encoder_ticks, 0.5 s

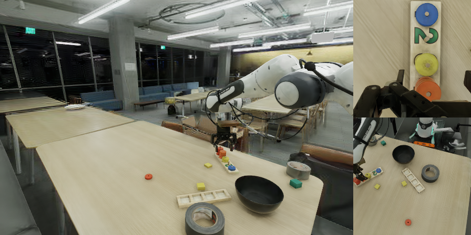R joints -13 45 -15 -74 15 104 7, 627 -251 65, -21 17 -96, 61 80 1, 79. Camera 189 554 508, 69 -68 -26, -71 -71 -1
1901,2565,1878,1202,2216,3234,2125,79

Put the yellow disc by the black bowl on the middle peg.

1904,2519,1869,1215,2204,3159,2140,79
